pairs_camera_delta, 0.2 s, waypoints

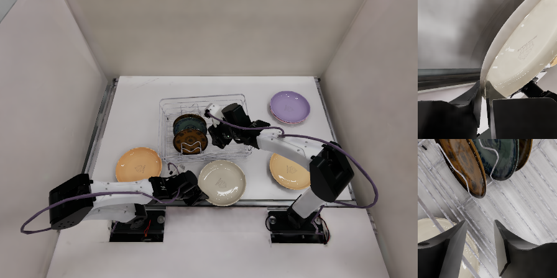R 27 -3 923, -61 3 79, 55 -70 45, 36. L -18 230 912, 51 16 85, 63 -73 -24, 4. Camera 940, 0 -50 -87

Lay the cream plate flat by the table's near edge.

R: position x=-26 y=-26 z=+6 rotation rx=+8.8 ry=-2.8 rz=-4.2 grip=+1 | L: position x=-1 y=-1 z=+1 rotation rx=+0.2 ry=-0.6 rz=+0.3 grip=-4
